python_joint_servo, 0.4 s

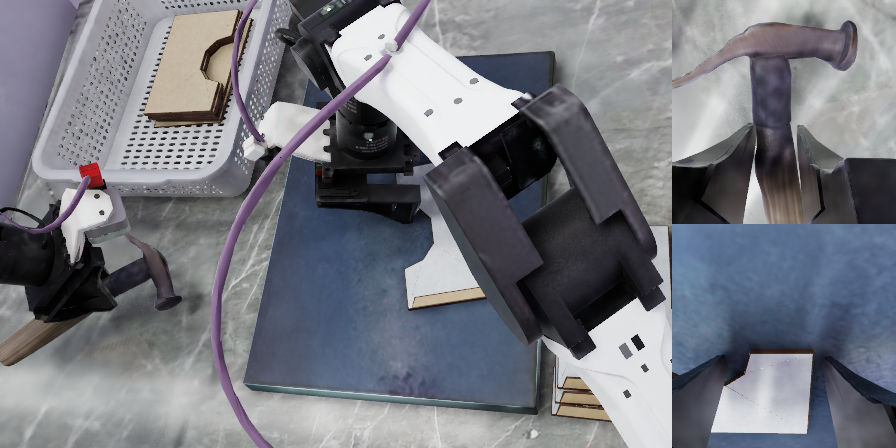R joints 38 139 124 -68 -15 -60, 371 9 42, -6 28 -96, 99 17 -2, 72. L joints 13 76 48 -52 26 69, 236 317 74, 27 -39 -88, -85 -53 -3, 30. Camera -19 -189 717, 43 33 -84, 13 -95 -30
right.servo_j([0.666, 2.423, 2.161, -1.182, -0.262, -1.049])
right.gripper.move(0.072)
left.servo_j([0.231, 1.318, 0.830, -0.903, 0.456, 1.211])
left.gripper.move(0.030)

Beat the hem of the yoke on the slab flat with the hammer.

left.servo_j([0.319, 1.522, 0.882, -1.022, 0.531, 1.348])
left.gripper.move(0.000)
